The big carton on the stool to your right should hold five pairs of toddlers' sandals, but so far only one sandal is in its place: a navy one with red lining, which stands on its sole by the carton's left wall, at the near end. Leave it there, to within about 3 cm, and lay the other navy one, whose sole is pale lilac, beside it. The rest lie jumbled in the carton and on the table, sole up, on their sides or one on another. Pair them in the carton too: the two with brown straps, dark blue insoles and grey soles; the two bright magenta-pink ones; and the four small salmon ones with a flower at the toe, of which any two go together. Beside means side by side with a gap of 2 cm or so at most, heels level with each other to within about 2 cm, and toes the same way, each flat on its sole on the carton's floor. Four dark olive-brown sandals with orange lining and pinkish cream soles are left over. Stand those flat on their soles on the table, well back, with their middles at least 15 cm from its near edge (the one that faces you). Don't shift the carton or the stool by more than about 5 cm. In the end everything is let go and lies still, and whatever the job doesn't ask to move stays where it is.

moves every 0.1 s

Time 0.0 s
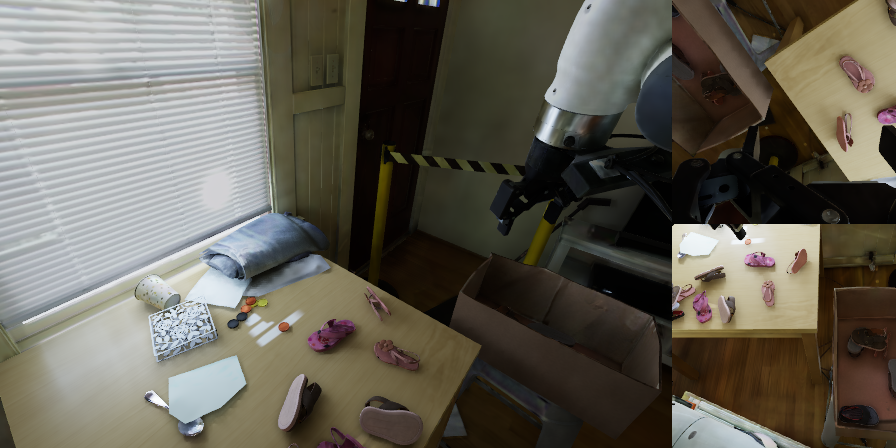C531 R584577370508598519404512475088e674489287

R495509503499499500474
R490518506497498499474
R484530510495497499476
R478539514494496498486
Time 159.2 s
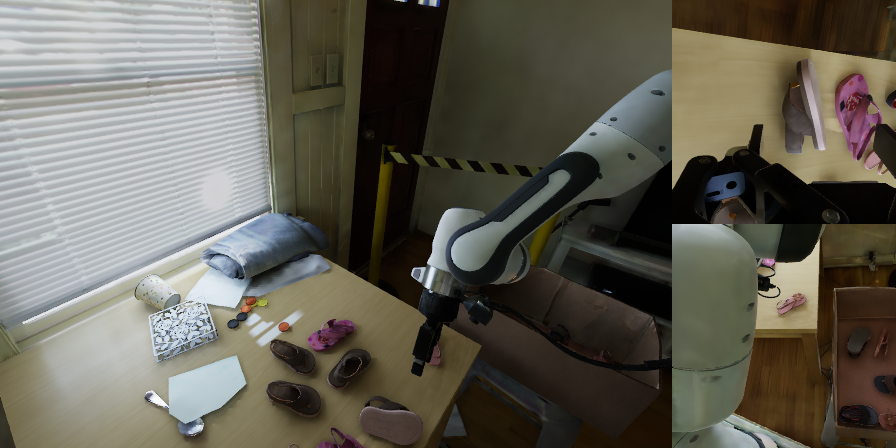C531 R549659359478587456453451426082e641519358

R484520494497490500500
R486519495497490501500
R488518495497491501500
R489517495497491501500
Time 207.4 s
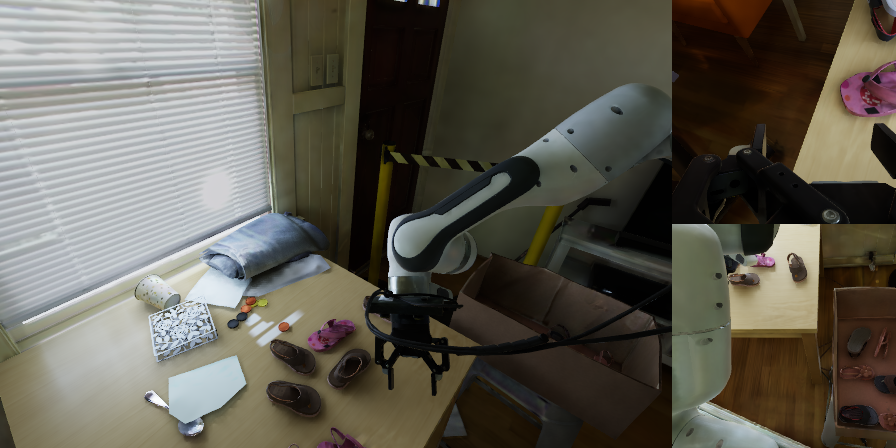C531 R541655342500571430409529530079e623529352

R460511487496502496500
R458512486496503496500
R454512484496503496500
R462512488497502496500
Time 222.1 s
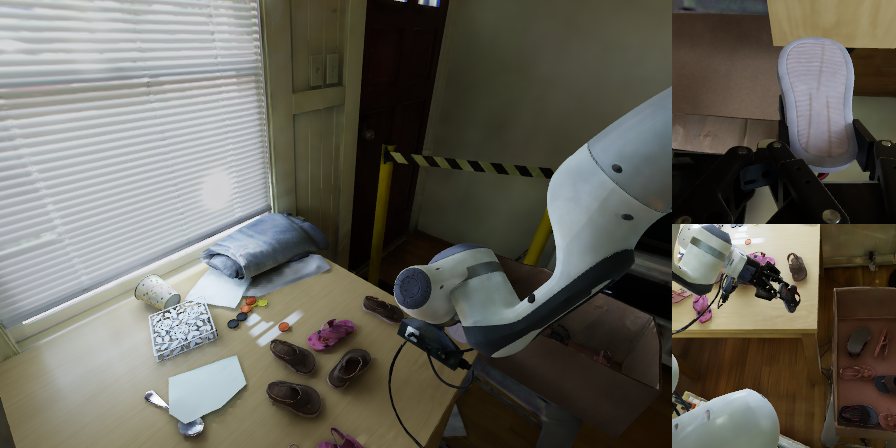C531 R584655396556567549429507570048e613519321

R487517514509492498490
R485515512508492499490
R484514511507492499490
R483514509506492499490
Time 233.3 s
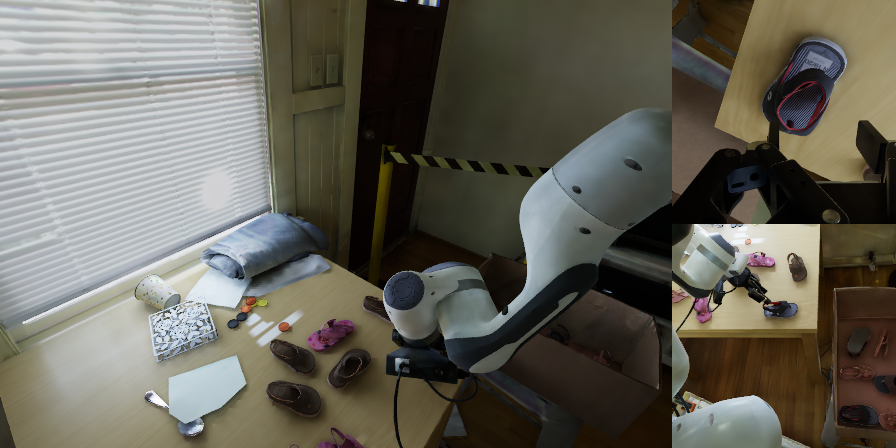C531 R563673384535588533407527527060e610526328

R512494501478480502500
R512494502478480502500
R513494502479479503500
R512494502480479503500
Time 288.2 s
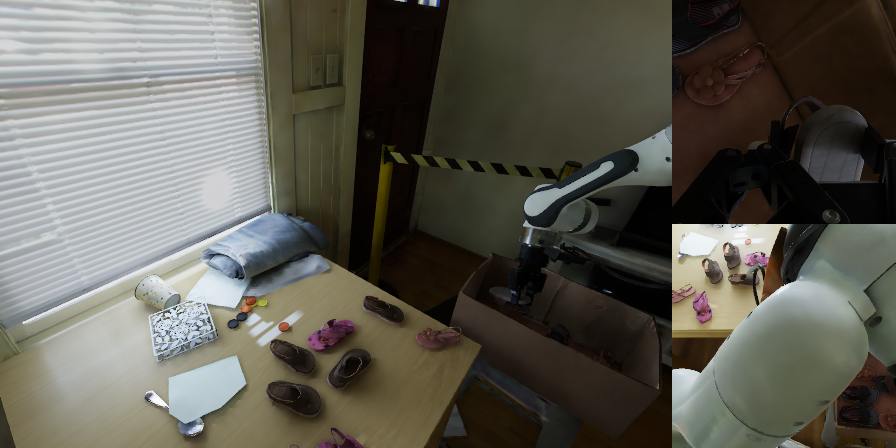C531 R641671424481586453411465472059e682531374

R494428493486505501490
R488429487485505501490
R482429480483506501490
R470428470479507500490
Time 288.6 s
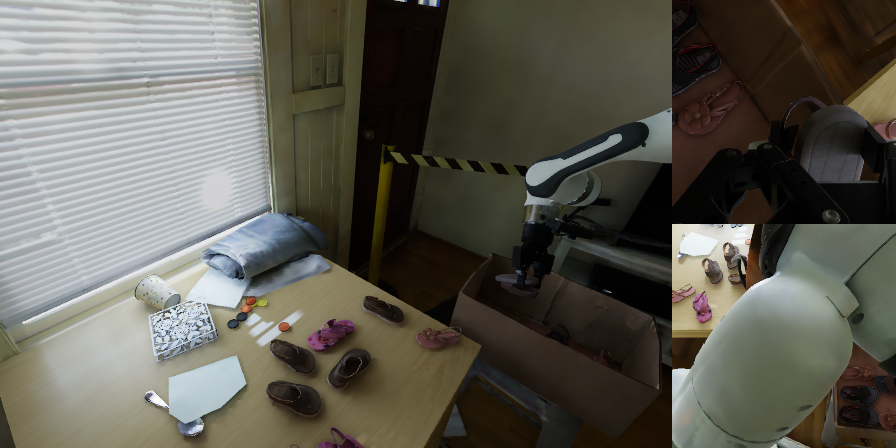C531 R639655423481581444408465480059e681525371

R461427464478507499490
R457440462480506499490
R457454462483505499490
R460464463484504499490
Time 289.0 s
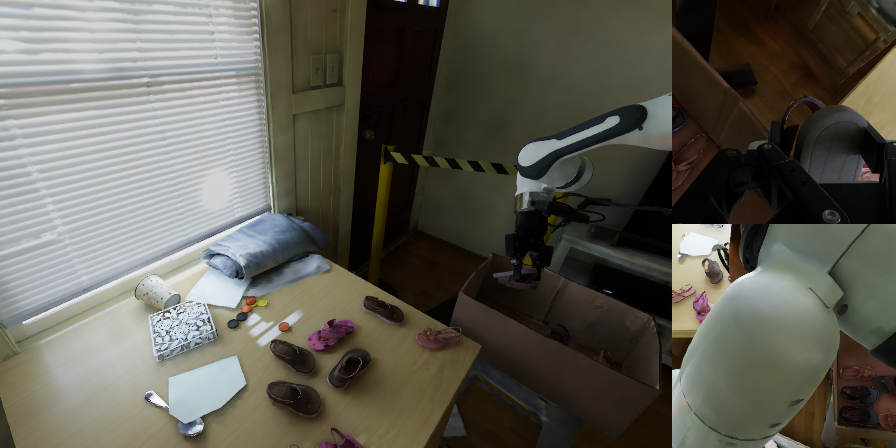C531 R627639412480569430406467494059e677522369

R470472471488503500490
R471477471489503501490
R469479469489504501490
R465481464487504501490
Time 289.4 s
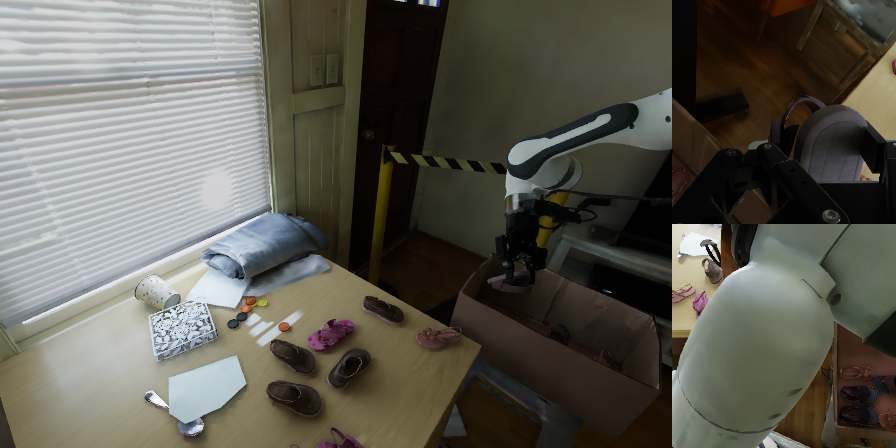C531 R618636405481563425405470499059e674522369

R470483468489503501490
R468484467489502501490
R466485466489503501490
R463486464488503501490
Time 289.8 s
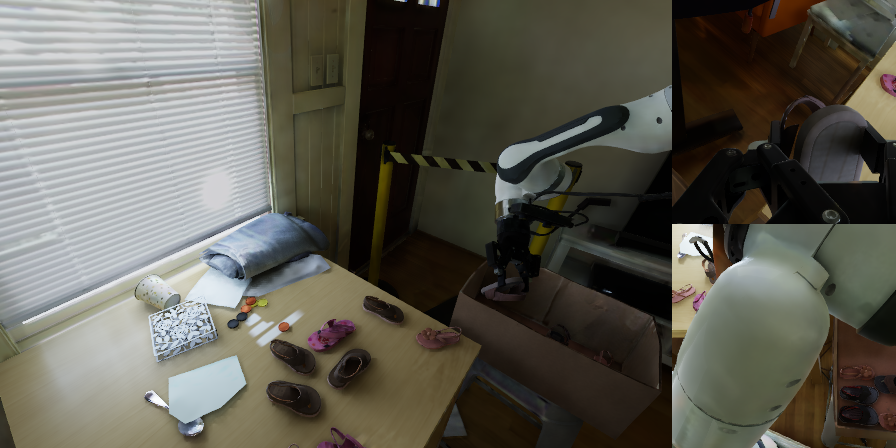C531 R609635396481557420404473503059e671522369

R469487470489503502490
R468487470489503501490
R466487469488503501490
R463487466488503501490
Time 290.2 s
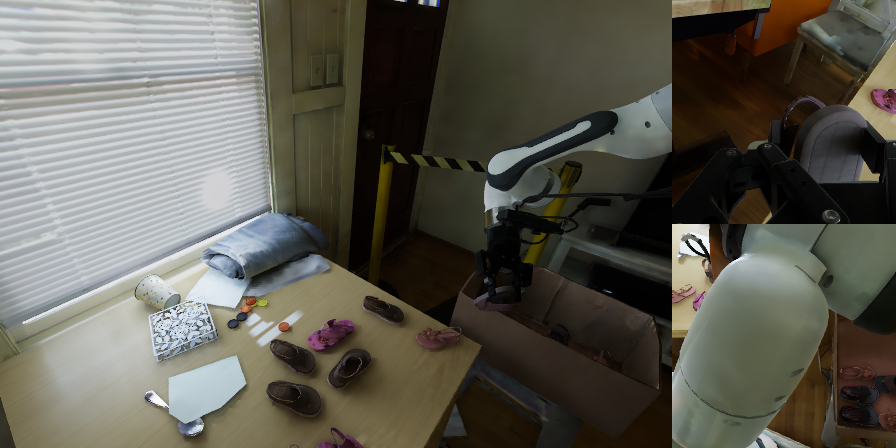C531 R600635388481551416403476507059e668524370

R469487471489502501490
R468488470489502501490
R466489470488503501490
R462489467487504500490
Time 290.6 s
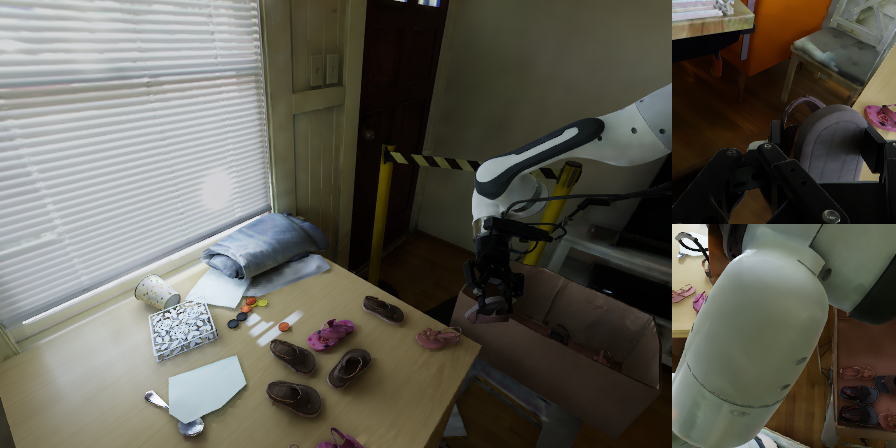C531 R591635379482545413403479510059e664526371

R468489473488503501490
R467492473488503501490
R465493473487503500490
R461494471486504500490
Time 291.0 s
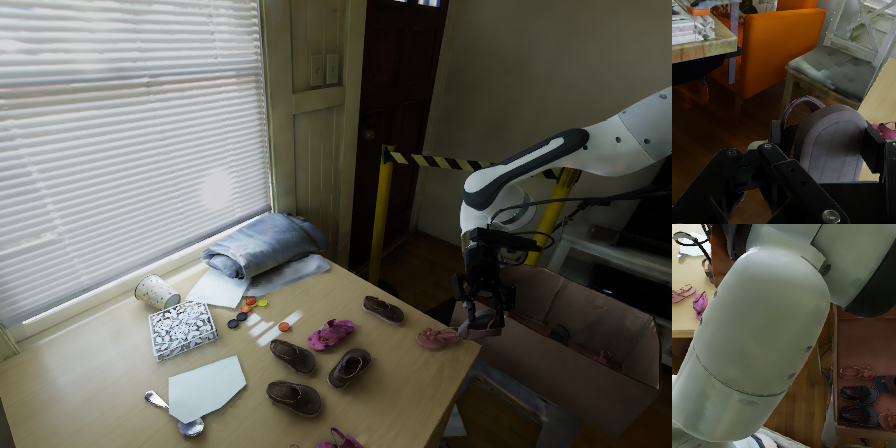C531 R583637370482537409402484513059e660530373

R466494478488503500490
R464497479489503501490e484518506
R462500480490503501490
R458502477490503501490
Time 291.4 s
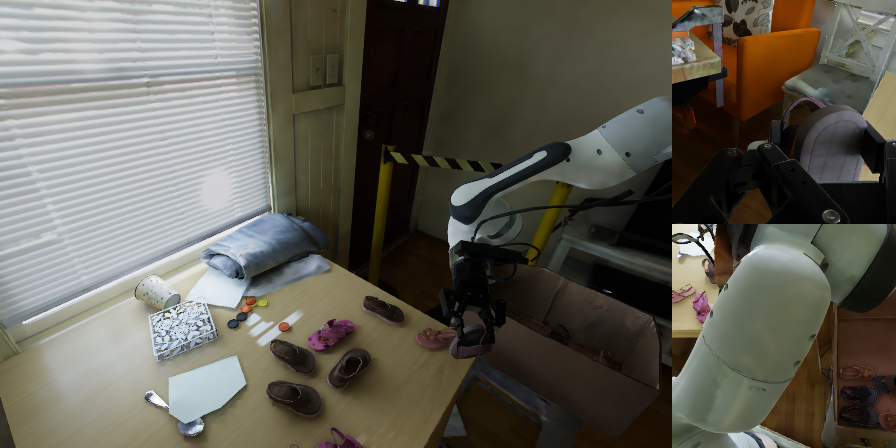C531 R575639361483529406402489515059e656535374

R465502483492503501490
R465506483491503501490
R465510484490504501490
R463514483489504500490
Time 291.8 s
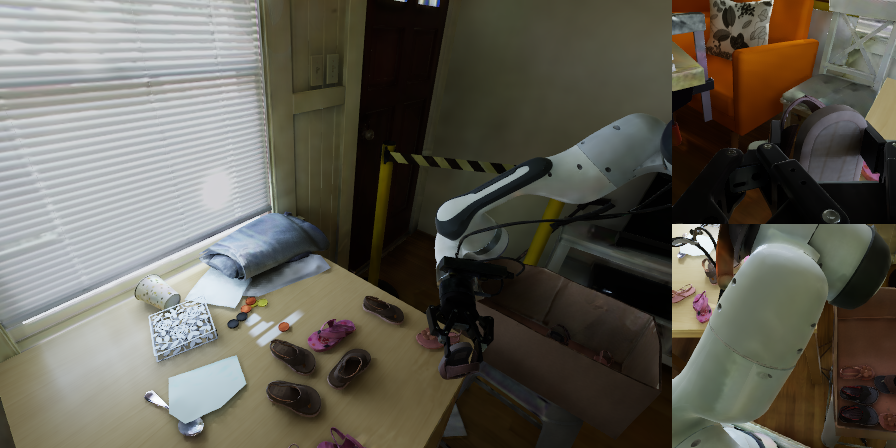C531 R568643354484524404401492515059e651541375

R468511488491504501490
R467514487490504501490
R467514489490504500490
R468513490490504500490
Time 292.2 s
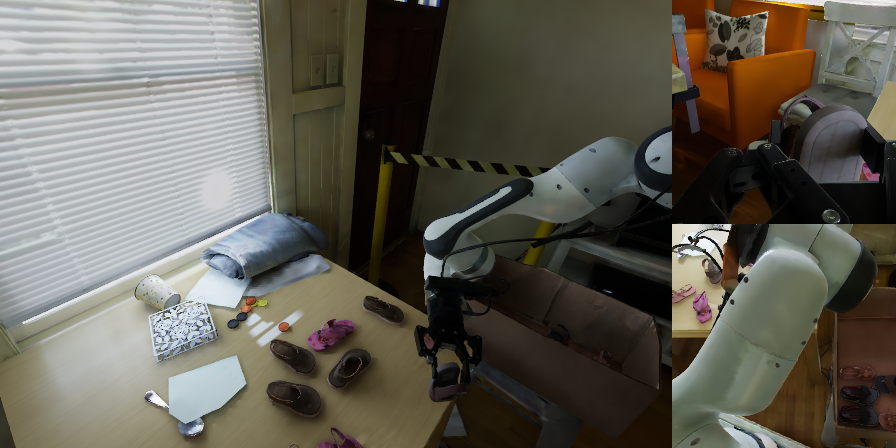C531 R560651347484517403401497516059e645551377

R472509494492504501490
R475507496492503502490
R477503499493503502490
R479500500493503502490
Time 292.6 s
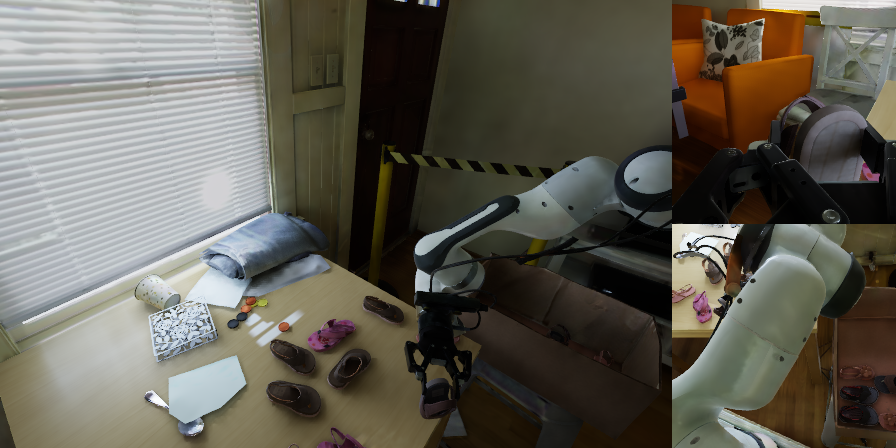C531 R556657343483513402401499517059e641560377

R481497500494503502490
R483495501494503502490
R486492503494503502490
R486491503494503502490
